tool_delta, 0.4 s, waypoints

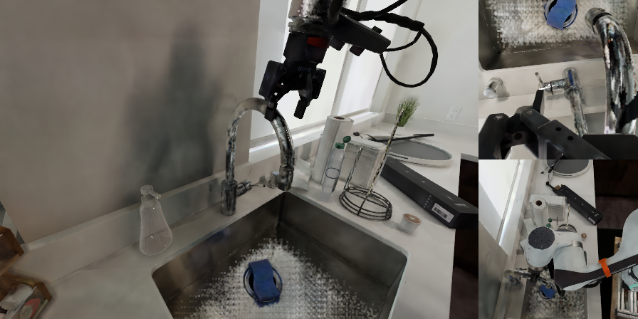R 99 91 406, -12 99 11, -81 -4 -58, 88. Camera 434, 2 42 91, 100 -5 0

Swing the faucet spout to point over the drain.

R502482500500499491499
